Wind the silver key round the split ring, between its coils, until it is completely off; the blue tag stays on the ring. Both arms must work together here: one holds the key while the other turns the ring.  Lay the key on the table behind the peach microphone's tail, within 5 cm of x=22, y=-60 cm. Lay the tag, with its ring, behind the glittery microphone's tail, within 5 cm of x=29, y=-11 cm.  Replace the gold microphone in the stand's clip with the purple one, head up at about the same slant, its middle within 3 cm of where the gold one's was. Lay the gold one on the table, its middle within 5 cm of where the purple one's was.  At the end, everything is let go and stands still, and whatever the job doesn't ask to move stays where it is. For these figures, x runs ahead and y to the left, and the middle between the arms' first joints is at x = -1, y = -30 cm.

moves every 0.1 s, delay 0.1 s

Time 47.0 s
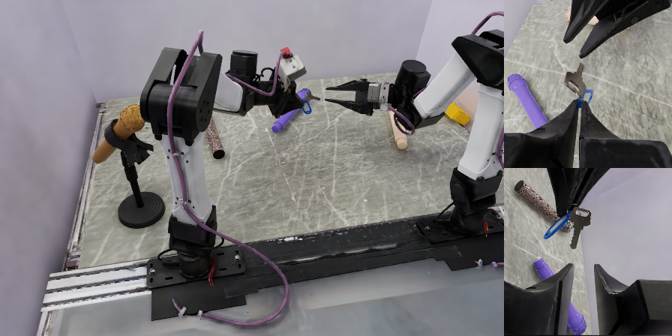C541 R548626470400495498504411545024 L532626463590521539533529410005

R491506492485504501500
R491504491491503501500
R491502491494502500500
R493501491496501500500
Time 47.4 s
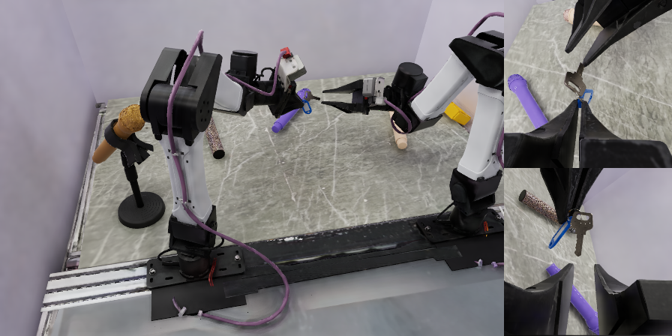C541 R545627469400494502506418557024 L532626463590521539533529410005

R495502492
R498501493
R499501494
R499501493
